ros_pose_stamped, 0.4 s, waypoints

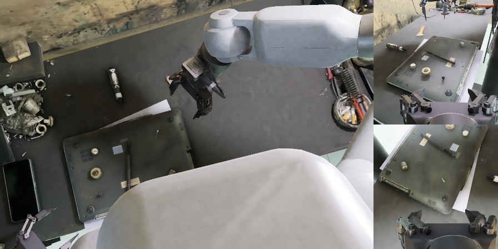R 332 -68 101, -20 35 -92, 88 48 -1, 88. L 114 293 99, 37 -73 -57, -90 -44 -3, 88. Camera 104 -20 1125, 17 -4 -98, -25 -97 0
right_pose: {position: {x: 0.3322, y: -0.0680, z: 0.1006}, orientation: {x: -0.498, y: -0.842, z: -0.102, w: 0.179}}
right_gripper: {position: 0.0882}
left_pose: {position: {x: 0.1140, y: 0.2927, z: 0.0986}, orientation: {x: 0.748, y: -0.476, z: 0.398, w: 0.235}}
left_gripper: {position: 0.0880}

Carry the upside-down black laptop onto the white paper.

right_pose: {position: {x: 0.3322, y: -0.0683, z: 0.1004}, orientation: {x: -0.499, y: -0.842, z: -0.101, w: 0.179}}
right_gripper: {position: 0.0894}
left_pose: {position: {x: 0.1161, y: 0.2937, z: 0.0996}, orientation: {x: 0.748, y: -0.476, z: 0.399, w: 0.233}}
left_gripper: {position: 0.0890}
